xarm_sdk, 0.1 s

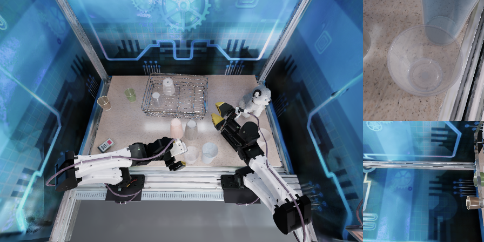R 268 -151 297, 78 62 7, 7 3 -100, 92. L 109 14 140, 25 -66 -71, -94 -35 0, 93. Camera -170 1 957, 50 1 -87, 1 -100 0
right.set_servo_cartesian([267.6, -150.9, 297.1, -86.0, -1.1, -51.3])
right.set_gripper_position(839)
left.set_servo_cartesian([109.2, 14.4, 139.7, -179.7, -45.1, -69.9])
left.set_gripper_position(845)

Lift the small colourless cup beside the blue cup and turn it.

right.set_gripper_position(850)
left.set_servo_cartesian([121.6, -17.6, 135.9, -179.6, -49.5, -69.9])
left.set_gripper_position(847)
